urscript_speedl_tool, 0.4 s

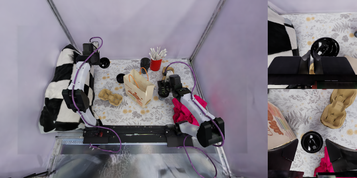R 220 803 489, -21 66 72, 96 0 28, 84. L -291 695 666, 2 65 76, 100 0 -3, 8. Camera 957, -2 86 51, 100 2 0

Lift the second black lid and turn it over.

speedl(in_tool([-0.014, -0.001, 0.019, 0.01, -0.95, -0.01]), a=5) # right
rq_move(0) # right
speedl(in_tool([0.001, 0.000, 0.000, 0.00, 0.00, 0.00]), a=5) # left
rq_move(255) # left
